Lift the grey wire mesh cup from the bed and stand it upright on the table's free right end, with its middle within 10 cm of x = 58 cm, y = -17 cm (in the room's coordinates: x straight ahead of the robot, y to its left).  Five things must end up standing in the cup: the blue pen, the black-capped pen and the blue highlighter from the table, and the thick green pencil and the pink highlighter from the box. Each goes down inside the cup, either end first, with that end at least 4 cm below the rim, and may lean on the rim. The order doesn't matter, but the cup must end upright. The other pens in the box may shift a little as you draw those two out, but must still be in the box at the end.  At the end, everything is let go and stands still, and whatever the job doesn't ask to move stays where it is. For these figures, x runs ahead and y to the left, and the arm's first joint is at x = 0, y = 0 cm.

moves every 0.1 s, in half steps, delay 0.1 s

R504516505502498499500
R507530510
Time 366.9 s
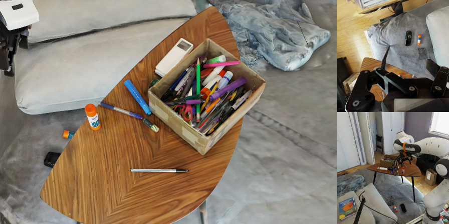C562 R413721397486597479515523596083e305656389

R513556520503494497500
R519578529504494494500
R519588535504492494500
R520594537504494494500
R518594538504496494500
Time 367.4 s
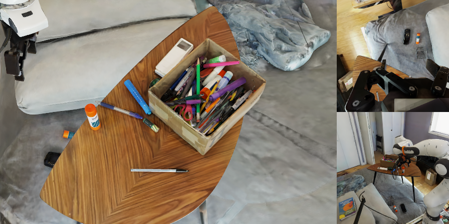C562 R416732400489597480512522597083e307656389

R518594538504498494500
R513572529505500496500
R515572530505500496460
R518574531504500494460
R519584535504498494460
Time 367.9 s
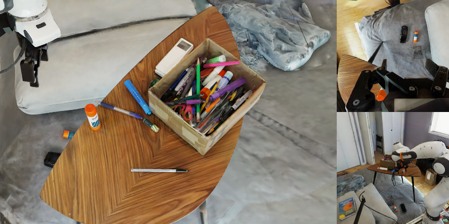C562 R419747405492598481509520598076e311656389

R515570530505500496469
R515574530503500497478
R519576529503500497487
R522584532502498495500
R517570525
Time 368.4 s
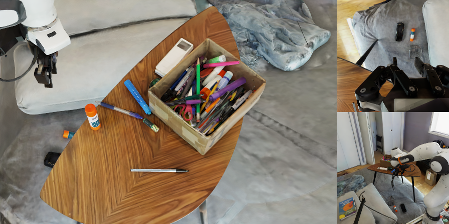C562 R423761411494598483508518598040e317656390

R519572524
R522576525500498496500
R525584528499498494500
R518570523
R519574524
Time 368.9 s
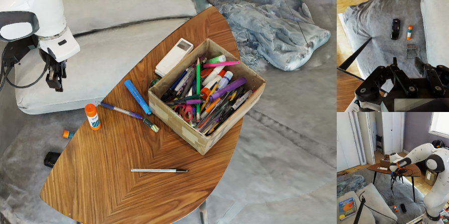C562 R426775416495599484506516599040e326658391

R522576525500498496500
R525584528499498494500
R519570524
R519574524500500496500
R523576527500498496500
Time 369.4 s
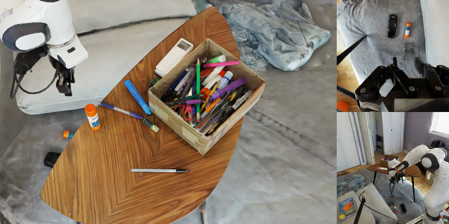C562 R429789420497599485505516599040e337661392

R526582530
R523568527
R526572530503500497500
R533574531502498495500
R536582532502498495500
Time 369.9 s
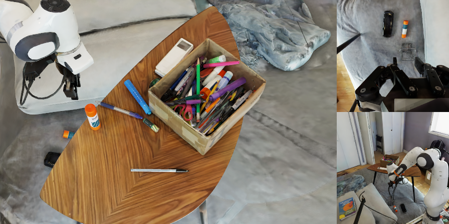C562 R431803424499599486503514599040e347665394

R531568526
R533574527
R536578528500500496500
R539586531499498494500
R533572527
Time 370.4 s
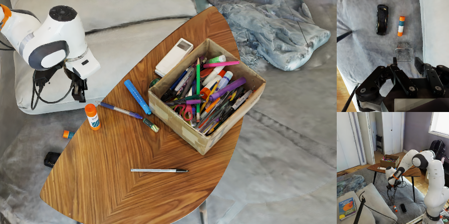C562 R434817429500599487502513599040e358672396

R534576529
R537578530499498494500
R539586531501498493500
R533572525501498493500
R533576527
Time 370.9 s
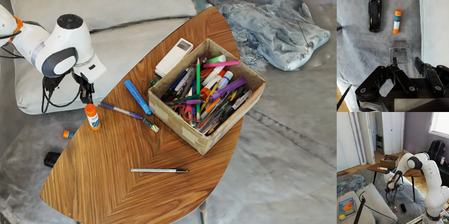C562 R437831434502599488500512599040e367681400

R536580528499498494500
R539586531501498493500
R535572526499498494500
R534572523499498494500
R535566520501496493500
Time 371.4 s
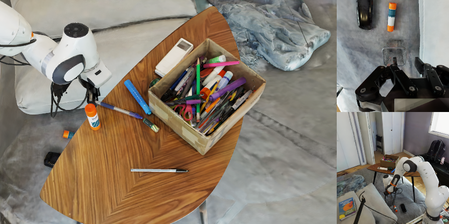C562 R440844439504599489498511599040e375691404

R534560518501496493500
R530554515501498493500
R527546512499498494500
R524536511499498494500
R524530509499498494500
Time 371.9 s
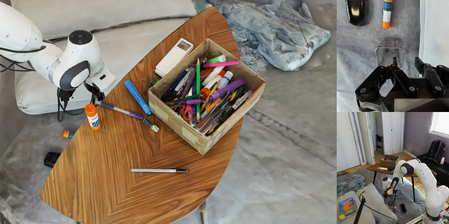C562 R443854442506599491496510599040e379700407

R523524508499500494500
R522522506499500494500
R519522505
R519522505
R517520504499498494500
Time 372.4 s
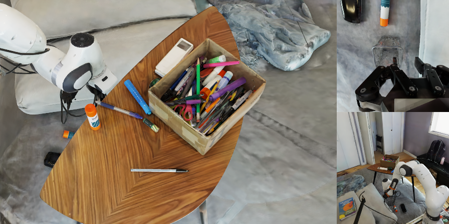C562 R444858443507599491495509599040e381703409

R516514502
R513508501
R513504501
R513502501
R509502501
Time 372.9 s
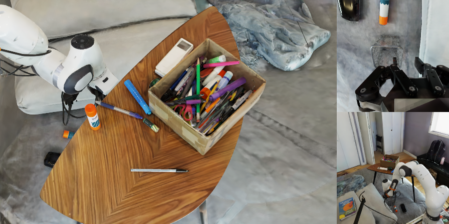C562 R445860443508599491494509599040e381705409

R504502500
hold
hold
hold
hold
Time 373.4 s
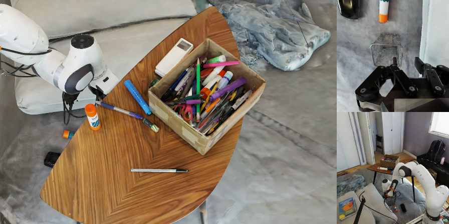C562 R446860443510599491494510599040e381706410

hold
R504510500
R509522501
R522548499499500498500
R530572498498500496500
R528566499
R529578501
R529584503498498496500
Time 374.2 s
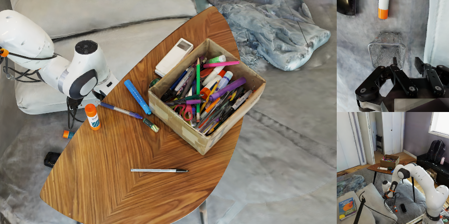C562 R449868442511599490495511599040e383713411

R525574507
R518574512
R510572518
R503560523
R498550527
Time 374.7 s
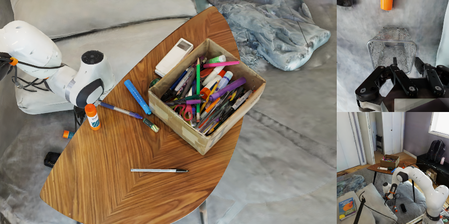C562 R454878438513598488495513599040e386723412

R494538531
R491528530
R490522528
R490518526
R490516526503498501460
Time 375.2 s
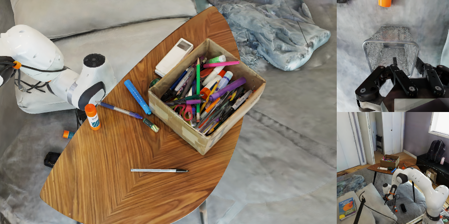C562 R455882439513598488495512599040e386727412

R489514524503498501460
R489514524503498501463
R489514524503498501472
R488516523501498502481
R488516523501500502490
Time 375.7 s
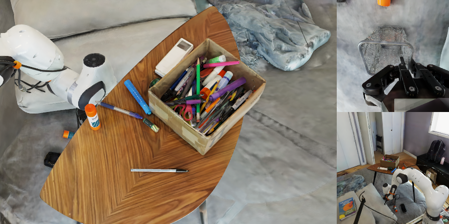C562 R455882439513598489495512599008e386727413

R487514521501500502495
R486514519502500504495
R486514519502500504495
R486514519
R486514519
R486514519
R486514519
R486500519
R484484518
R478450509502506499495
R472414501501512497495
R461382475499520494495
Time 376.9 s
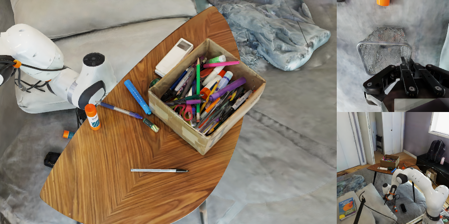C562 R455881440514598488496512599005e386725413

R451358452499526492495
R435348426497528493495
R437382434498520496495
R426382425498518496495
R421378423498518496495
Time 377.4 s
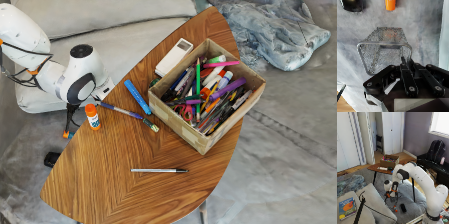C562 R453862433519597486510512599005e380708415

R414366417498518496495
R426390440499514498495
R422380444500514500495
R420374445500514500495
R416358441499514498495
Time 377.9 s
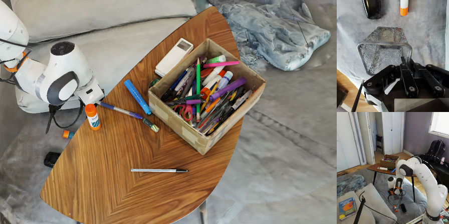C562 R445845422522596483519513597005e370690413

R426386454500510500495
R421378453498510501495
R417372453498510501495
R414356448496512500495
R427384457496508502495
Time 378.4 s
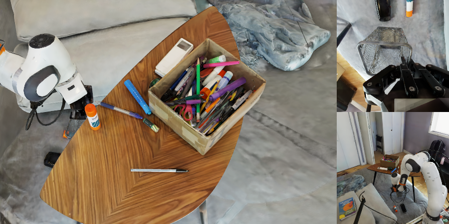C562 R438825414524596482526511596005e357674406

R426374460498508501495
R424368459498508501495
R424354454496508502495
R425340452498508501495
R434376463
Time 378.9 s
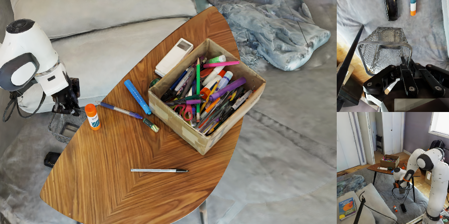C562 R431804408525595479533512594005e338662394

R438376462501502502495
R438376457500504504495
R447362449500504504495
R457348445500504504495
R470346437501502502495
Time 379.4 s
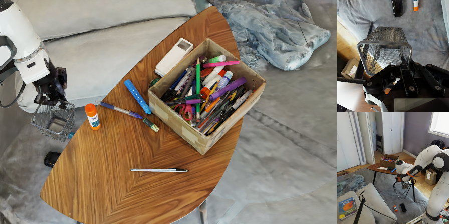C562 R427780402526594477538512592005e317656381

R483348431501502502495
R505362421
R523376416500502504495
R536404417
R541430424501500506495
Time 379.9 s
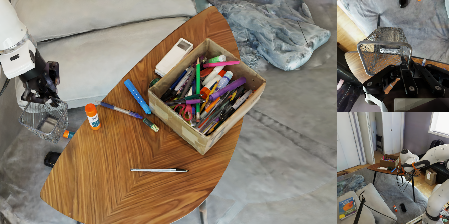C562 R430754388528593476542510590005e302657372

R544448431499498509495
R530470452499498509495
R536480452499498509495
R543484449499498509495
R554484438499496509495
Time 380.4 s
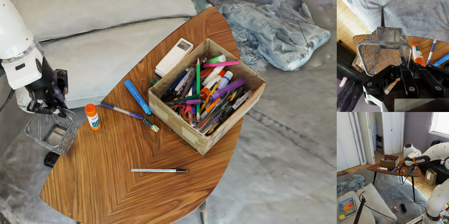C562 R439745376529593476545510589005e305657372

R544486451499496509495
R550492448499496507495
R554496448501496506495
R563498440501496506495
R553500451500494504495
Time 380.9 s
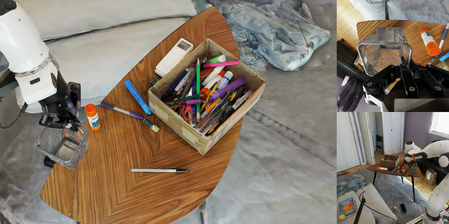C562 R447743366527593475546511588005e312656375

R557506449500494504495
R561510450502494504495
R569512442502494504495
R557510451502494504495
R554514453500494504495
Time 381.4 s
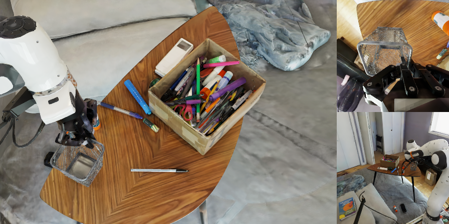C562 R457744356527593475546511588005e323657378

R549518462500494504495
R546518465501494502495
R540518467501494502495
R534514472501494502495
R527512477502494504495
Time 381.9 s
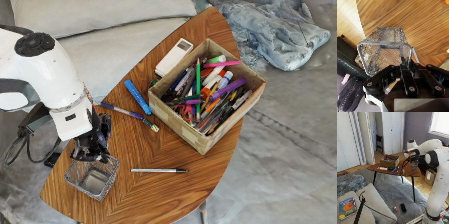C562 R465747348526593474546512588005e332659382

R523510483503494503495
R520508487503494503495
R519508488503494503495
R517510488503494501495
R517510488503494501495
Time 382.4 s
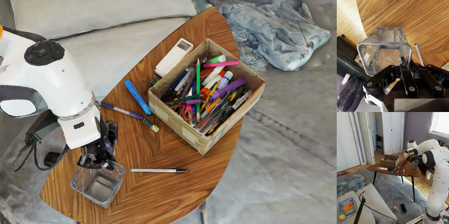C562 R468749345526593473547512588005e337660383

R511508491503492501495
R508506494503492503495
R506502498503494503495
R504500500503494503495
R503500501503494503495
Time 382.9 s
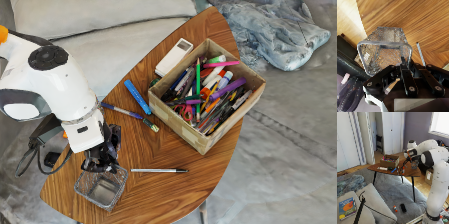C562 R470750344526593473546512588005e339661384

R501500502503494503495
R500502500503494503495
hold
hold
R497500503
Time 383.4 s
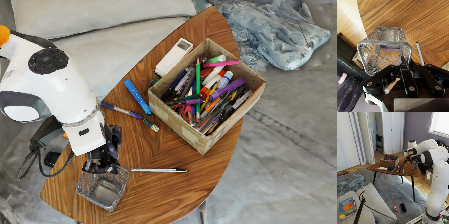C562 R470750343526593475544511589005e340661384

R497500503
R497500503
R496500502
hold
hold
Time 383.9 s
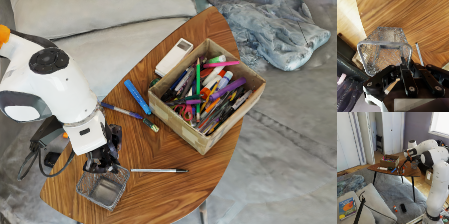C562 R470750344526593476543511589005e340661384

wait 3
R498504501499502498495
R496510500
R496520500
R493530499498502496495
R495534498
R497534499498502494495
R500528500498502494495
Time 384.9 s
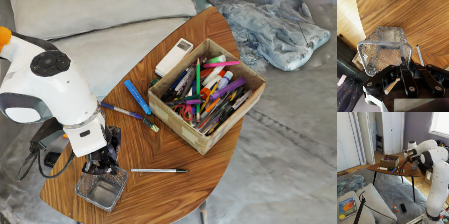C562 R469753343525594475543512589005e340661384

R502522499499504492495
R502514499499504492495
R500512500499502494495
R500512500498502494521
R498512501498502494521
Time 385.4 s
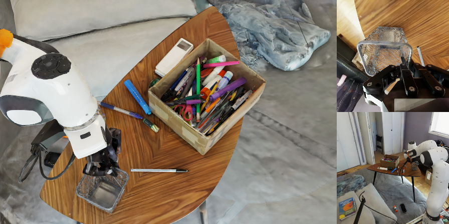C562 R469755343525594475544512589006e341661384

R498512501498502494520
R498510501498502496511
R498506501
hold
hold
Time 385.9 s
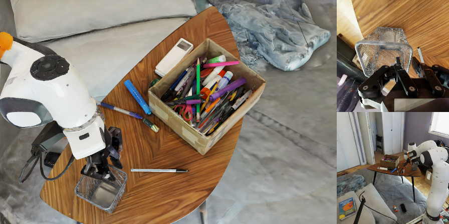C562 R469757343527593474545512589026e341661384

R498496501
R498496501
R498496501
R498496501
R498496501
R497484503
R496470506
R497452528
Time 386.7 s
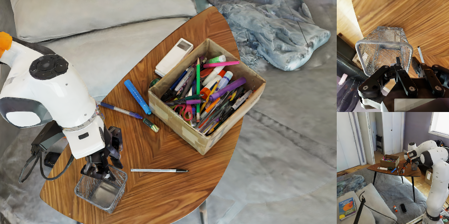C562 R469756343527593474545512589026e340661384

R495440550
R498452577504500505500
R500470591505500507500
R503488592506500508500
R506506591507498512500
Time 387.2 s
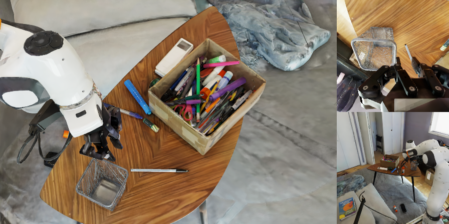C562 R470748355529593477544509590026e336660384

R508518590510496513500
R510524589513496514500
R515534590513496516500
R516542589513496516500
R518546588513494516500
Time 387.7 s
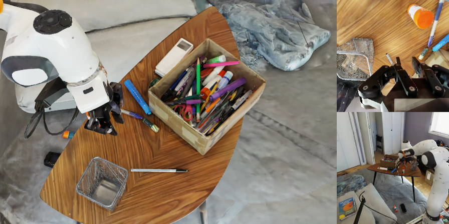C562 R469751372525595484541505591026e337660386

R518538562510494513500
R517536554507494512500
R516534548507494512500
R515534546507494510500
R515532544507494510500
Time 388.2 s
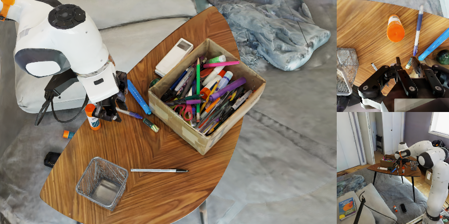C562 R471757383521597489540502592026e341662390

R514528538504496509500
R514524533504496509500
R514522527503496507500
R513520525503496507500
R512520523503496507500
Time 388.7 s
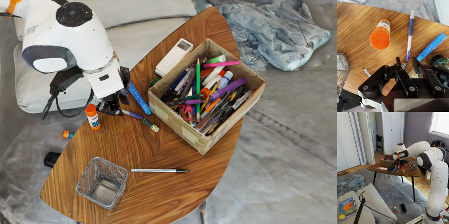C562 R471761389519598491538501592026e344663391

R512520523505496507500
R513520520505496507500
R513518516503496507500
R514514512502496506500
R513512510502496506500
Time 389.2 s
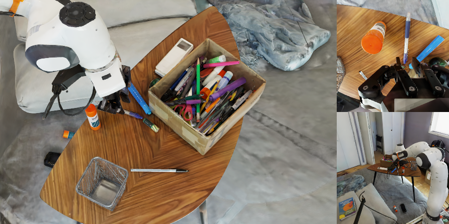C562 R472763391518598492538500592026e345664392

R510510509502496506500
R510508509502496506500
R510508509502496506500
R509508507502498506500
R508506503
